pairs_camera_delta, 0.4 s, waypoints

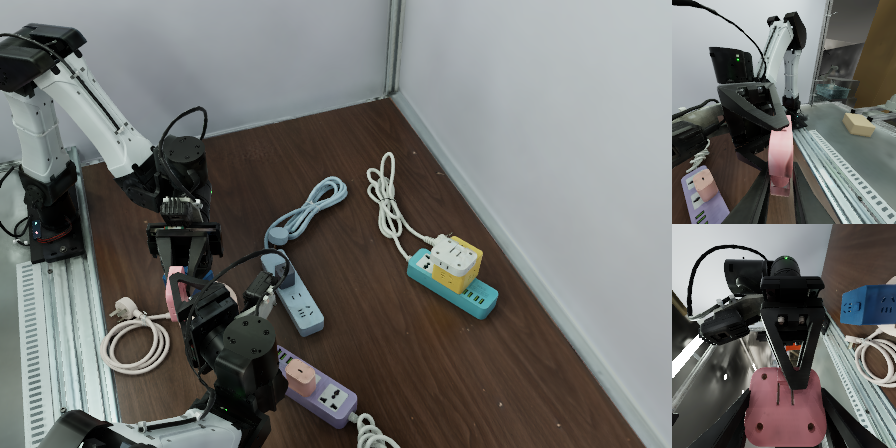R -202 96 852, -65 -55 53, -1 70 71, 64. L -212 85 876, 5 74 -67, -100 1 -7, 23. Camera 896, 0 -69 -73

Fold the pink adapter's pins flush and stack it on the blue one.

R: position x=+0 y=+2 z=+1 rotation rx=-0.4 ry=-0.3 rz=+0.0 grip=-41 | L: position x=+0 y=-8 z=-2 rotation rx=-0.4 ry=+0.9 rz=-0.7 grip=-23
